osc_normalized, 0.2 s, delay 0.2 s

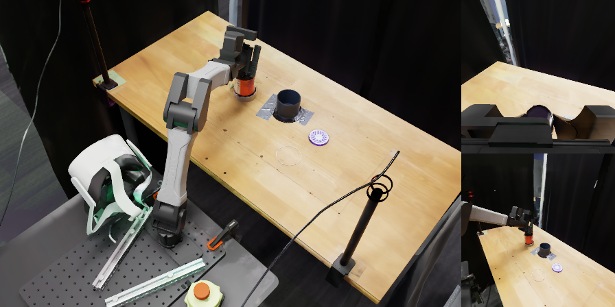R 547 271 124, 82 37 -44, 42 -91 0, 57. Camera -297 -553 1137, 43 45 -78, 73 -69 0

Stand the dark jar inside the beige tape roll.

[-0.002, 0.005, 0.012, 0.020, 0.004, 0.005, -0.99]
